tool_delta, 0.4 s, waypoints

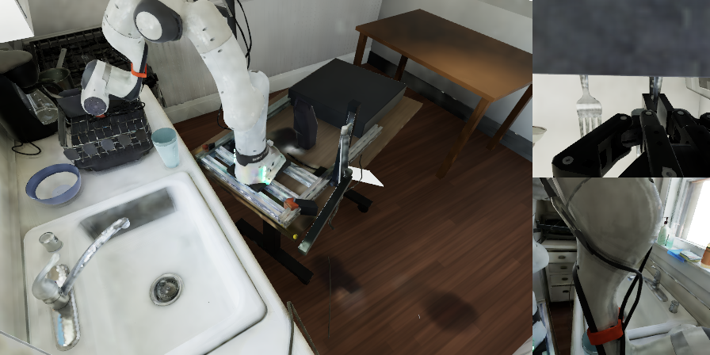R -718 681 1171, -42 22 88, -90 3 -43, 10. Camera 864, 0 74 67, 100 0 0

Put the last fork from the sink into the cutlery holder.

R509509507500497503530
